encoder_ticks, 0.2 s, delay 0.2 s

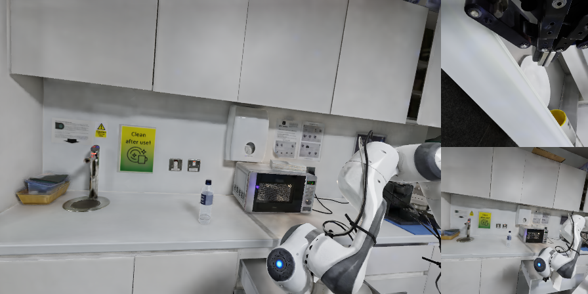R joints 33 28 37 -116 -42 90 74, 282 332 -18, 22 -74 -64, 20 -61 77, 1. Camera -115 962 509, 86 -50 -11, -49 -87 11
2418,2372,2466,732,1567,3068,2895,1

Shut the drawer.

2433,2417,2454,673,1500,3169,2910,0
